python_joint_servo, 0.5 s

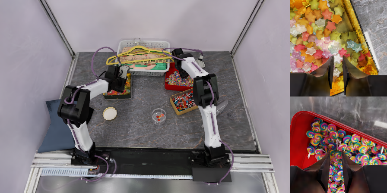R joints 15 142 121 -56 36 89, 531 -227 36, 34 -50 -80, -93 -28 -23, 20. L joints -16 107 65 -11 3 6, 419 177 46, 55 -22 -80, -38 -92 -1, 15. Camera -182 -24 989, 50 5 -87, 3 -100 -4
right.servo_j([0.266, 2.482, 2.115, -0.975, 0.631, 1.557])
right.gripper.move(0.020)
left.servo_j([-0.286, 1.872, 1.133, -0.189, 0.058, 0.096])
left.gripper.move(0.015)

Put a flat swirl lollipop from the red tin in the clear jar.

right.servo_j([0.268, 2.494, 2.131, -1.001, 0.626, 1.559])
left.servo_j([-0.288, 1.859, 1.141, -0.202, 0.052, 0.087])
left.gripper.move(0.000)
